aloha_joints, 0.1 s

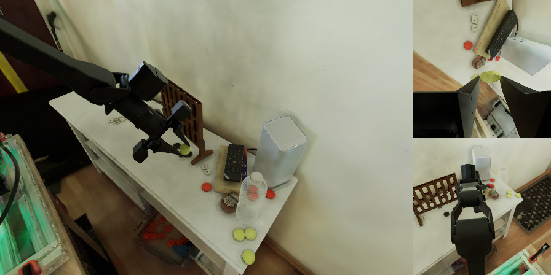R joints -27 112 67 -7 16 -99, 405 -260 195, 41 -51 -76, 78 -23 58, 29. Camera 188 -573 586, 51 52 -69, 71 -71 0
[-0.471, 1.954, 1.169, -0.123, 0.271, -1.729, 0.33]

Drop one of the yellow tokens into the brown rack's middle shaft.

[-0.410, 1.828, 1.150, -0.205, 0.232, -1.523, 0.29]
